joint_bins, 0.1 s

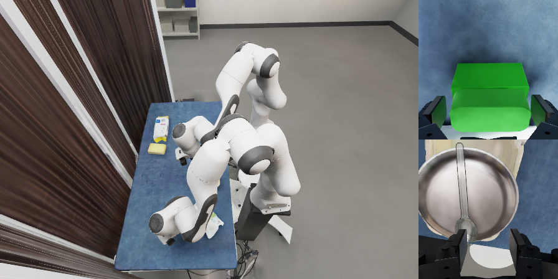R joints 46 16 0 -118 9 118 -23, 342 139 162, -28 -9 -96, 31 -95 0, 39. L joints 17 23 9 -131 -14 133 -54, 401 429 33, -25 -25 -94, 73 -69 -1, 78. Camera 265 714 1116, 5 -62 -78, -100 -7 -1

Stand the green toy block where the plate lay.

124 114 124 111 125 133 121 240 128 128 128 127 128 129 128 115
